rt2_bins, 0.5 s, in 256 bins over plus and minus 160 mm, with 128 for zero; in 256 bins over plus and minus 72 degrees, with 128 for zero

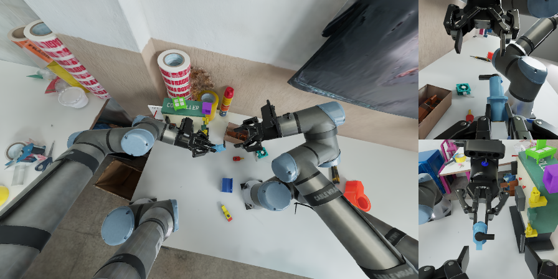R 249 -169 288, 11 78 -62, 95 -26 -16, 76. L 233 -78 236, -32 -90 -30, -94 26 24, 21. Camera 69 6 762, 37 -13 -92, -15 -99 7

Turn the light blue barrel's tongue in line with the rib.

0 124 131 132 129 130 128 33 128 128 128 128 128 128 255
